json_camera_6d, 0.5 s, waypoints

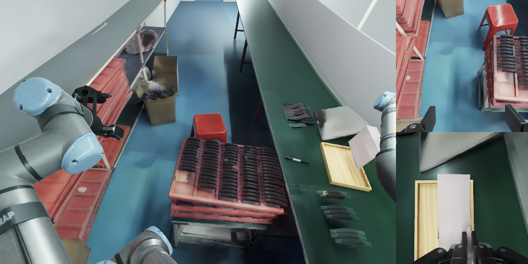R 898 31 968, 1 55 84, 97 19 -13, 9. L -309 16 678, -1 28 96, 100 5 -1, 88. Camera 931, 3 -69 -72
{"right": {"position": [0.898, 0.031, 0.968], "rotation": [0.231, -0.817, 0.529, 0.973, 0.189, -0.133], "gripper": 0.009}, "left": {"position": [-0.309, 0.016, 0.678], "rotation": [0.050, -0.960, 0.277, 0.999, 0.050, -0.008], "gripper": 0.088}}

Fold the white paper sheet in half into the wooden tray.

{"right": {"position": [0.916, 0.042, 0.957], "rotation": [0.229, -0.819, 0.526, 0.973, 0.187, -0.133], "gripper": 0.000}, "left": {"position": [-0.309, 0.016, 0.678], "rotation": [0.050, -0.960, 0.277, 0.999, 0.050, -0.008], "gripper": 0.088}}
